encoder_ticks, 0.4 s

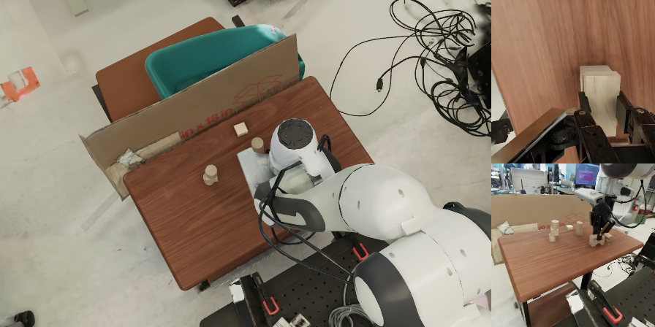R joints -8 22 5 -132 -6 154 100, 522 -22 43, -1 0 -100, 99 -14 -1, 29. Camera 246 237 1331, 27 -15 -95, -47 -88 0
1955,2302,2103,546,1977,3805,3185,29

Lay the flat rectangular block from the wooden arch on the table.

1960,2243,2112,525,1990,3767,3187,0
